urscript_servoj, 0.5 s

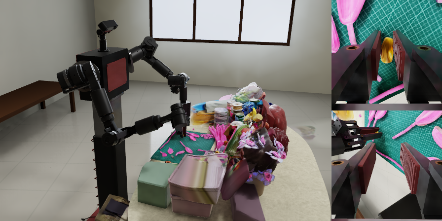R joints -64 84 110 -89 68 108 17, 438 -58 155, -17 75 -64, 13 -63 -77, 31. L joints 34 80 -40 -89 -53 99 -49, 388 156 24, 1 -1 -100, -55 -84 0, 14. Camera 939 -1677 888, -32 88 -34, 94 34 0
servoj([-1.1227, 1.4641, 1.9147, -1.5532, 1.1871, 1.8774, 0.3005]) # right
rq_move(164) # right
servoj([0.6012, 1.3954, -0.6909, -1.5590, -0.9264, 1.7338, -0.8482]) # left
rq_move(212) # left

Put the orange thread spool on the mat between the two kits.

rq_move(157) # right
servoj([0.6062, 1.3983, -0.6858, -1.5521, -0.9209, 1.7247, -0.8460]) # left
rq_move(161) # left
